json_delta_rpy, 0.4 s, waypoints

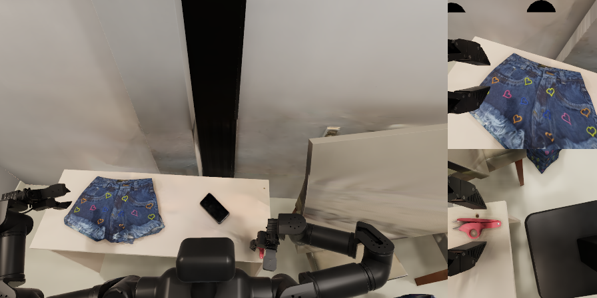R 220 -234 46, 0 0 -100, 18 98 0, 61. L 412 627 204, 45 -6 -89, -88 -24 -42, 40. Camera -81 -46 1304, 56 -1 -83, -1 -100 1

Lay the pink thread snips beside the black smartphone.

{"right": {"position": {"x": -0.8, "y": 0.3, "z": -29.2}, "rotation": {"roll": 0.1, "pitch": 0.1, "yaw": -0.2}, "grip": 0.37}, "left": {"position": {"x": 0.2, "y": 0.0, "z": -0.2}}}
